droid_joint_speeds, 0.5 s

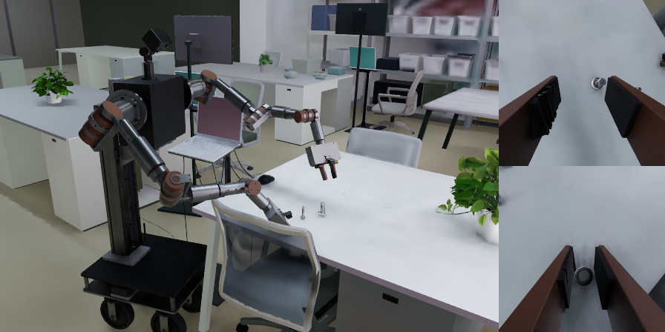R joints -42 69 37 -67 35 48 20, 647 -140 21, 57 33 -75, 51 -86 1, 19. L joints -152 -94 125 -40 -33 66 4, 749 125 173, 37 -33 -87, -67 -75 0, 44. Camera 1027 -1680 875, -32 88 -34, 94 34 0

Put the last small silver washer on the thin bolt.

[0.07, -0.02, 0.00, -0.11, 0.02, 0.13, 0.04, 0.78, 0.00, 0.00, 0.00, 0.00, 0.00, 0.00, 0.00, 0.40]
